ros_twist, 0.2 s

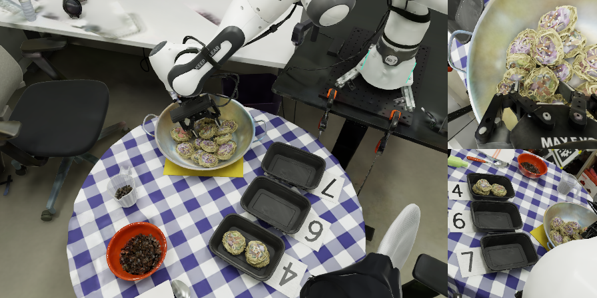R 394 -468 45, -3 44 -90, 61 -70 -36, 81. Camera 1042 -60 958, -53 -28 -80, -47 88 0

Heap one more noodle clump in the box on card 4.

twist: {linear: {x: 0.002, y: 0.003, z: -0.003}, angular: {x: -0.02, y: -0.01, z: 0.02}}
gripper: {position: 0.081}
